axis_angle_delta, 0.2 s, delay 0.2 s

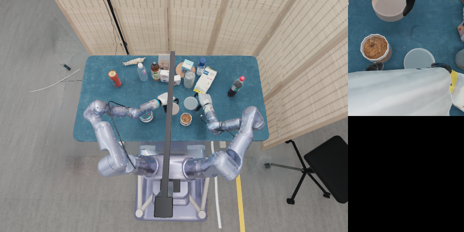R 426 -148 110, -2 58 -81, 100 3 0, 94, tips -15 76 134, -22 156 138, -27 79 86, -39 82 70, -56 79 65. L 387 12 113, -39 -41 -82, 72 -69 0, 83, tips 13 81 130, 27 151 139, 30 80 88, 41 82 68, 57 79 64. Camera -34 -14 1213, 31 1 -95, 4 -100 0

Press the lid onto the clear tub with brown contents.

right position: 2.2 -1.2 -3.2; rotation: -0.11 0.08 -0.99 4.2; gripper: 10.1; thumb: 0.0 0.0 0.0; index: 0.0 -0.1 0.0
left position: -1.3 -4.3 0.2; rotation: -0.03 -0.01 -1.00 5.5; gripper: 6.7; thumb: 0.0 -0.1 0.1; index: 0.0 0.0 0.0
